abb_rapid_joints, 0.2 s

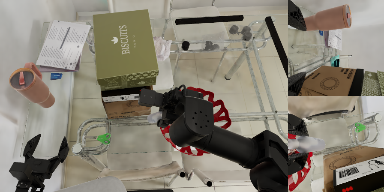R joints -57 -53 58 -131 9 80 80, 419 -177 220, 14 23 -96, 98 -19 9, 36. L joints 46 8 9 -148 11 25 -5, 372 236 204, 95 -13 -29, -13 -99 0, 92. Camera 144 -103 1053, 40 -2 -92, -4 -100 0
T_ROB_R: MoveAbsJ [-57.0,-52.5,58.0,-131.4,9.0,80.0,80.1], vmax, fine, tool0;
T_ROB_R: g_MoveTo 36.2;
T_ROB_L: MoveAbsJ [46.4,8.2,8.7,-148.1,11.4,24.7,-4.5], vmax, fine, tool0;
T_ROB_L: g_MoveTo 92.4;

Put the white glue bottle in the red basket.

T_ROB_R: MoveAbsJ [-46.2,-57.3,43.6,-131.9,3.7,76.0,76.8], vmax, fine, tool0;
T_ROB_R: g_MoveTo 20.9;
